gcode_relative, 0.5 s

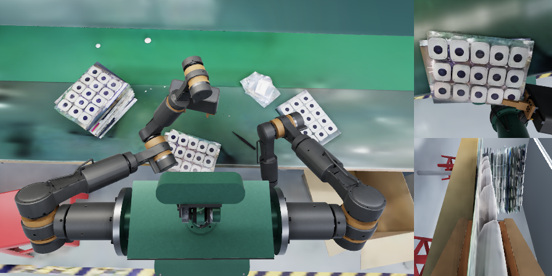R 185 -1 10, 42 91 0, 0 0 100, 11. L 357 19 228, 0 -1 -100, -22 -97 1, 72. Camera -45 -5 1122, 33 -1 -94, 0 -100 1

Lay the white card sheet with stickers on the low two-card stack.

T1 G91 G1 X14.8 Y-24.1 Z74.1 A0.0 B0.0 C0.0 S0.0
